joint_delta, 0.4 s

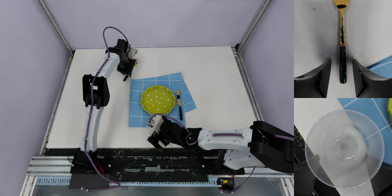R joints 67 79 28 8 7 6, 141 -10 38, 39 63 -67, 85 -53 1, 89. L joints -13 150 137 -54 4 11, 551 173 17, 37 -17 -91, -42 -91 0, 39. Camera -113 14 860, 50 3 -87, 1 -100 -3

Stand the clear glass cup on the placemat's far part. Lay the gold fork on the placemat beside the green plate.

R491530545491501504501 L498504500493497499482
